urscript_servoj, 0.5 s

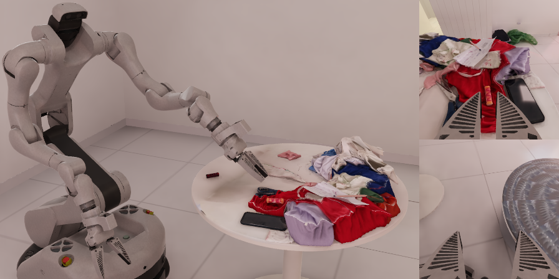R joints -68 0 0 -102 -1 -54 -1, 431 -240 -203, 50 -2 -86, 0 -100 3, 119. L joints 11 6 21 -74 -49 52 47, 794 163 120, 74 13 -66, 17 -99 0, 31. Base. Camera 1565 -1231 836, -55 76 -34, 81 59 0
servoj([-1.1855, -0.0072, -0.0023, -1.7794, -0.0157, -0.9373, -0.0092]) # right
rq_move(3) # right
servoj([0.1967, 0.1113, 0.3691, -1.2896, -0.8607, 0.9035, 0.8282]) # left
rq_move(189) # left
set_base([0.000, 0.000, 0.0000])

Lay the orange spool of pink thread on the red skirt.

servoj([0.2123, 0.1089, 0.3495, -1.3259, -0.8654, 0.9259, 0.8453]) # left
rq_move(184) # left
set_base([0.000, 0.000, 0.0003])
